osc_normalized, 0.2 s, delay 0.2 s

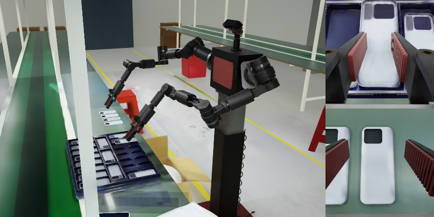R 648 -621 56, 58 0 -82, -1 -100 -1, 68. L 645 51 88, 64 0 -76, 1 -100 1, 31. Camera 1025 1675 871, -32 -88 -34, -94 34 0

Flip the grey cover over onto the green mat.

[0.000, 0.000, 0.000, 0.000, 0.000, 0.000, -0.62, 0.130, -0.218, 0.361, -0.304, -0.007, 0.128, 0.14]
